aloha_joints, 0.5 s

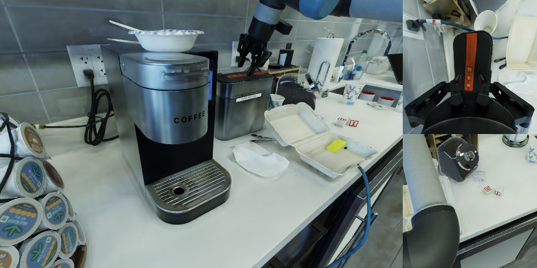R joints -183 -47 40 -105 -90 89, 872 88 252, 37 -1 -93, -93 4 -37, 47. Camera 361 625 377, 72 -50 -48, -56 -83 2
[-3.197, -0.814, 0.698, -1.836, -1.563, 1.556, 0.55]

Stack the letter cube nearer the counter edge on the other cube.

[-3.282, -1.229, 1.301, -2.024, -1.531, 1.476, 0.55]
